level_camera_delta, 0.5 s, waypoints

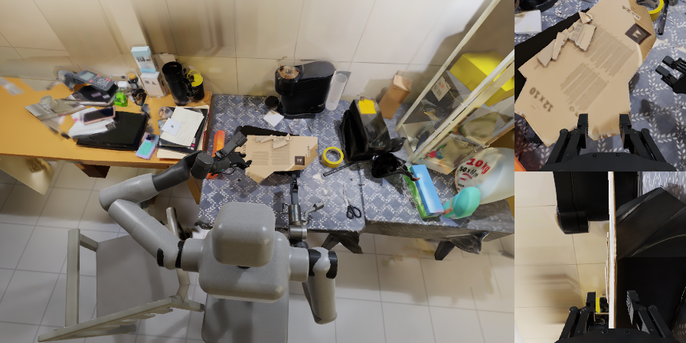R 189 1204 600, 0 -3 100, -3 100 3, 34. L -30 1038 609, 58 64 50, 65 0 -76, 33. Camera 1336, 1 88 47, 100 -1 0

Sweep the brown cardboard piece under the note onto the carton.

R511496477500500500501 L500500500500500500501
